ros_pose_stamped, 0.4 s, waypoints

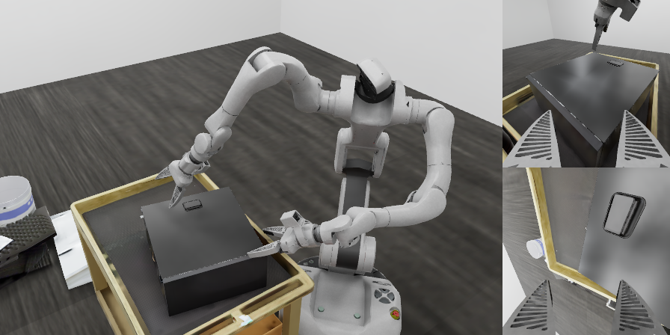R 245 -741 285, -6 -61 -79, 59 61 -52, 119. L 395 -334 240, -17 -85 -50, -98 20 0, 119. Base. Head -53 44. Camera 1518 -106 1347, -81 -18 -56, -22 98 0
right_pose: {position: {x: 0.2450, y: -0.7414, z: 0.2853}, orientation: {x: 0.305, y: 0.895, z: -0.316, w: 0.075}}
right_gripper: {position: 0.1191}
left_pose: {position: {x: 0.3946, y: -0.3341, z: 0.2405}, orientation: {x: 0.546, y: -0.672, z: 0.317, w: 0.387}}
left_gripper: {position: 0.1188}
base: {forward: 0.0000, left: 0.0000, turn_left: 0.000}
head: {pan: -0.921, tilt: 0.774}

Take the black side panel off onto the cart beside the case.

right_pose: {position: {x: 0.1934, y: -0.6498, z: 0.2483}, orientation: {x: 0.424, y: 0.867, z: -0.262, w: 0.034}}
left_pose: {position: {x: 0.3945, y: -0.3341, z: 0.2405}, orientation: {x: 0.546, y: -0.672, z: 0.317, w: 0.387}}
base: {forward: -0.0001, left: 0.0000, turn_left: 0.000}
